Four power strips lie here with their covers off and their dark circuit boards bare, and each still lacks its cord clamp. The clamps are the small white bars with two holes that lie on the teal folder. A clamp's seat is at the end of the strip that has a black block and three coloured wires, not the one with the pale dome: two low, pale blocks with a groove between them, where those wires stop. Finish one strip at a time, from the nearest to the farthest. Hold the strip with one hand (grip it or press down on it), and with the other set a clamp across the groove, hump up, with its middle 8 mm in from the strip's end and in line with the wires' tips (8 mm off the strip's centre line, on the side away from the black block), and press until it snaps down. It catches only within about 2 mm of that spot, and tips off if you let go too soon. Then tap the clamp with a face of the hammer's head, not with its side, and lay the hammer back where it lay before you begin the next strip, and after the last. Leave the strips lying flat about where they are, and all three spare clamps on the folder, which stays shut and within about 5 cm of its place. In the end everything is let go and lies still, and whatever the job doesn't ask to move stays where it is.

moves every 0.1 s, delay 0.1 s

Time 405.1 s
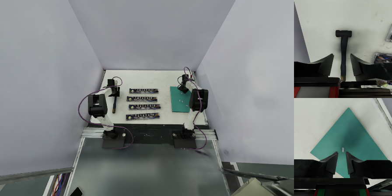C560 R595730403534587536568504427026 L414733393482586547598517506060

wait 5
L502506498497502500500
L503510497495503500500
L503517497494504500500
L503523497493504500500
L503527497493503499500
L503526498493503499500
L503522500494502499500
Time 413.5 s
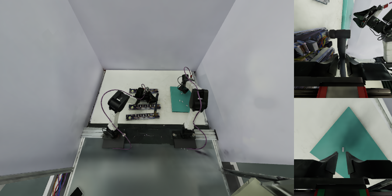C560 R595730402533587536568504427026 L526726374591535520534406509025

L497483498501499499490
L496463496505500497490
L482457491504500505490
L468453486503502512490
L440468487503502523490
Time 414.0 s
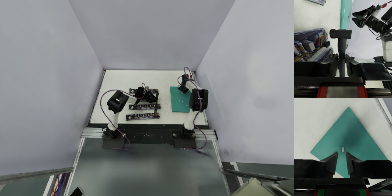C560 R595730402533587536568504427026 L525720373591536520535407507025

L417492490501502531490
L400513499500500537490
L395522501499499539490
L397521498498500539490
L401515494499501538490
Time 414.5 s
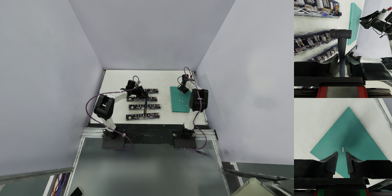C560 R595730402533587536568504427026 L497713378575561527563423500025

L403509495500501537490
L403506497501501536490
L402506498501500536490
L401506499501499537490
L401506500501499537490
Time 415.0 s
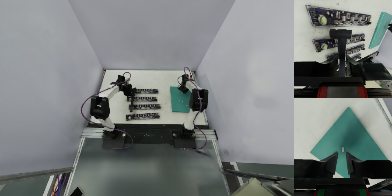C560 R595730402533587536568504427026 L463716385543584534589455498025

L401505500501498537490
L401504503501497537490
L401504506501496537490
L407510508502495534490
L413518510502495532490
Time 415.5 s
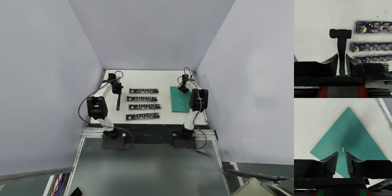C560 R595730402533587536568504427026 L429717391504590543600495501025

L439538507501495523490
L463555501499496514490
L485563490495497507490
L495561484492498503490
L499545484493498502490
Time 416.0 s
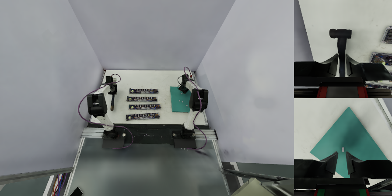C560 R595730402533587536568504427026 L413729395485588546599515504025

L497532484494498502490
L497523485495498502490
L497521485495498501490
L497520483494498501490
L497520482493498501490
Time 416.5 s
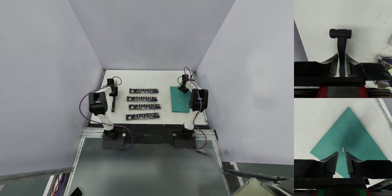C560 R595730402533587536568504427026 L413736395484588545599515504025

L498518481493498501516
L497516481493498501516
L497508481495498501515
L498503477496498501500
L500489468491497501500
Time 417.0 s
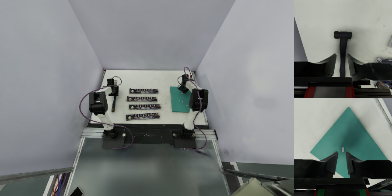C560 R595730402533587536568504427026 L413736397484587547599516505040

L501475461488496500500
L522467471489497498500
L543463486491499496500
L569478498493502494500
L583496501493503493500
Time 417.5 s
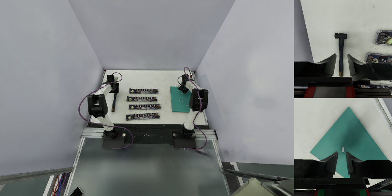C560 R595730402533587536568504427026 L420721400486585551599514503040

R502502500498501500500 L584515498490503493468
R504504500496502501500 L580527497487502495468
R506508499495502501500 L575531498486502496477
R508511497494502501500 L573527500487502497500
R506513495495502501500 L565522500489501498500
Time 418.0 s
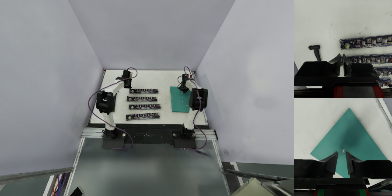C560 R596731404533588534568503427026 L458717409502583555599505489005

R503513496496501501500 L558522500490501498500
R501512497 L543526496490500500500
R500511498 L532530495490500501500
R500510498 L513535489489498503500
R500510498 L500537484488498504500
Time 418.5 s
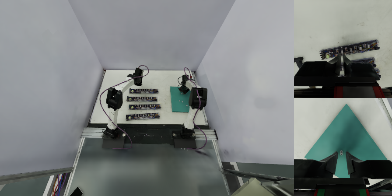C560 R597735403533589530567500426026 L483718417512581557598499481005

R500509498 L491534481488497505500
R500509497 L489529481489497505500
R500509496 L489527482490497504500
R500509495 L489527482490497504500
R500508495 L489528481490497504500
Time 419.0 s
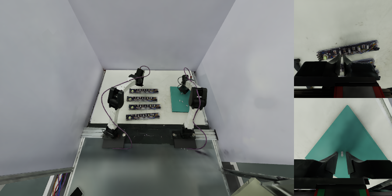C560 R597736403533589531567501426026 L485720417512582556598498480005

R500504497 L489528482490497504500
R500503498 L489526482490497504500
R500503497 L491521486492497504500
R500503497 L493514489494498503500
R500503497 L495507493496499503500
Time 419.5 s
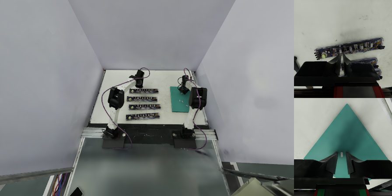C560 R597737403533589531567501426026 L483725414510586551598499483005

R499503496 L496502497
R500503496
R500503496 L500498502
R499503496 L501497503
R499503496 L501496504
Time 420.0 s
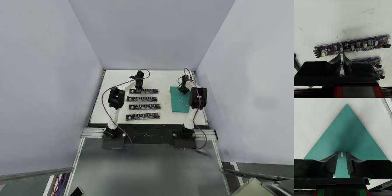C560 R597737403533589531567501426026 L482728411507588547599501484005

R499503496 L502496504
R499503496 L502496503
R500503496 L502496503
R500503496 L502495503
R499503496 L502495503
R499503496 L501496503
R499503496 L501498502
R499503496
R499503496
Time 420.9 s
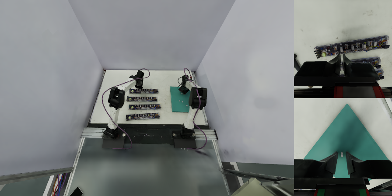C560 R597737403533589531567501426026 L482727412507587548599501484005

R500503496
R500503496
R498505494497500500500 L499503502
R496507492497500500500 L499505505
R496507492497500500474 L499509506
R496506492497500500474 L499513508
R497506490496500500484 L499514506
R497506488495500500495 L500514506
R497506488495500500495 L500511505
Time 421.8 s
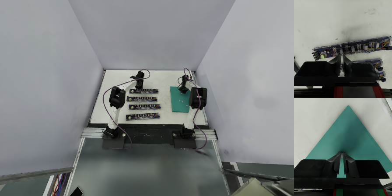C560 R597737404533589533567503426006 L482730413507588547599501483005

R497506488495500500495 L499511503
R497501484493499500495 L497514500
R496496479491499500495 L496518496498500500500
R490480483491496500495 L494524492495500501500
R484462488493494499495 L493527489494500502500
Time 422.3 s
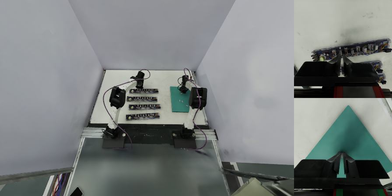C560 R597737404533589532567502426006 L483731415508587550599501483005

R460459499497484498495 L492530487492500503500
R436457518504475498495 L491531484491500503500
R415462526507468498495 L492527486492500503500
R407465528508465499495 L492527486493500503500
R410470527508466499495 L492526486493500503500
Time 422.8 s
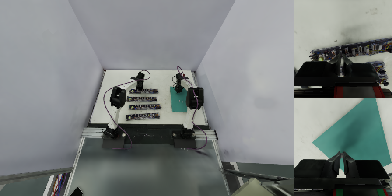C560 R579731405526590534582498443006 L483734414507588548599501483005

R414477525506466498495 L492527486493500503500
R417485524505468498495 L491527486493500503500
R417488523505468498495 L491527486492500503500
R423488522505471499495 L492527486492500503500
R429486523507474500495 L492526486493500503500
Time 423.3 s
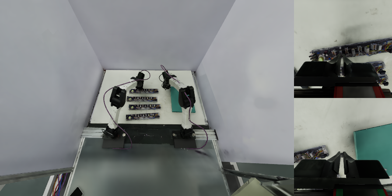C560 R547728413510588547598499480006 L483734414507588548599501483005

R447494519507482501495 L492526486493500503500
R463503514506488501495 L491526486493500503500
R479507507503493501495 L491526486493500503500
R488506505503496500495 L492527486492500503500
R490500503503497500495 L492527486492500503500
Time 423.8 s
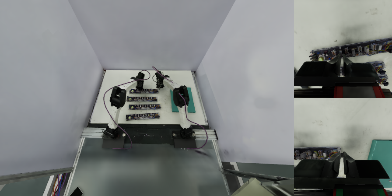C560 R533732418502586550600500498006 L483734414507588548599501483005

R491495503503498501495 L491527486493500503500
R491493503503498501495 L492526486493500503500
R490492503503498501495 L492527486493500503500
R490492503503498501495 L491527486492500503500
R491492503503498501495 L491527486492500503500
R491492503503498501495 L492526486493500503500
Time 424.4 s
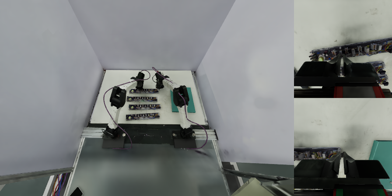C560 R533733418501586550600500498006 L483734414507588548599501483005

R492493502 L492527486493500503500
R495493502 L491527486492500503500
R498494502 L491527486492500503500
R500494503 L492526486493500503500
R501494503 L492526486493500503500
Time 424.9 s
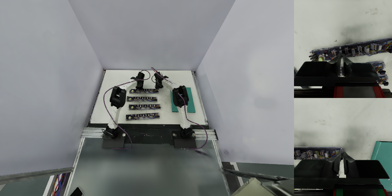C560 R530732418500586552600500500006 L483734414507588548599501483005

R501495502 L492526486493500503500
R501495502 L491527486492500503500
R501495502 L491527486493500503500
R501495502 L491527486493500503500
R501495502 L492527486492500503500
R501495502 L492526486492500503500
R501495502 L492526486493500503500
R500496502 L491526486493500503500
R500496501 L492526486493500503500
R500497501 L492527486492500503500
R501498500 L491527486492500503500
R500498500 L492527486492500503500
L492526486493500503500
R499498499 L492526486493500502500
R499499499499500500495 L492527486492500503500
R499499499 L492527486492500503500
R498500499 L492526486493500503500
R499504497 L492526486493500503500
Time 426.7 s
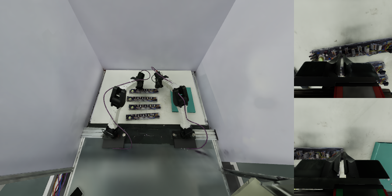C560 R530731419499585553600501500006 L483734414507587548599501483005

R500507495497500499495 L492527486492500503500
R500508495497500498495 L492527486492500503500
R500508494497500499495 L491526486492500503500
R500509495497500499495 L492526486493500503500
R500510494497500499495 L492526486493500503500
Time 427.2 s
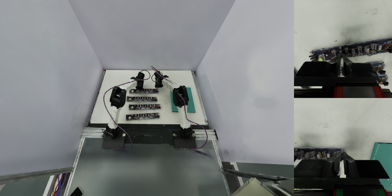C560 R530730419499584554600501500006 L483734414507587548599501483005

R500510494497500498495 L492526486493500503500
R500510494497500499495 L491527486492500503500
R500510495497500499495 L491527486492500503500
R500510495 L491526486493500503500
R500509495 L492526486493500503500
R500509496 L492526486492500503500
R500509496 L491527486492500503500
R500509497 L491527486493500503500
